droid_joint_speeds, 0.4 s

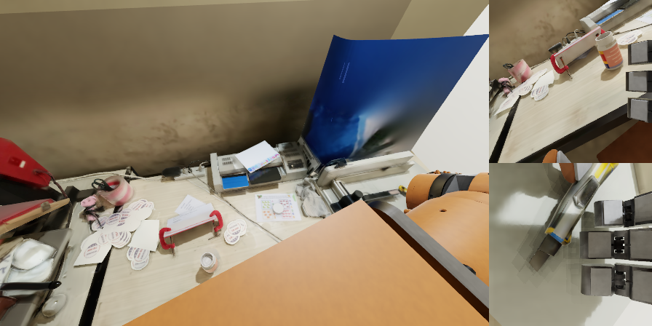R joints 43 -57 -43 -50 23 -48 32, 101 -932 79, 5 7 -100, 9 99 7, 22, tips -140 -52 130, -136 -96 124, -97 -109 118, -74 -133 106. L joints -90 -58 42 119 -121 61 21, 33 228 111, 86 47 -21, 49 -87 4, 93, tips -132 48 138, -186 153 123, -160 182 121, -132 205 110. Torso joints 599. Base. Head -25 48. Camera 83 -25 783, 59 -27 -76, -42 -91 0

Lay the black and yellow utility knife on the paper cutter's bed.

[0.02, 0.02, -0.03, 0.04, -0.02, -0.02, 0.01, 0.82, 0.000, 0.000, 0.000, 0.000, 0.000, 0.000, 0.000, 0.000, 0.000, 0.000, 0.000, 0.000, 0.00, 0.00, 0.00, 0.00, 0.00, 0.00, 0.00, 0.24, 0.000, 0.000, 0.000, 0.000, 0.000, 0.000, 0.000, 0.000, 0.000, 0.000, 0.000, 0.000, 0.000, 0.000, 0.000, 0.000, 0.00, 0.00]
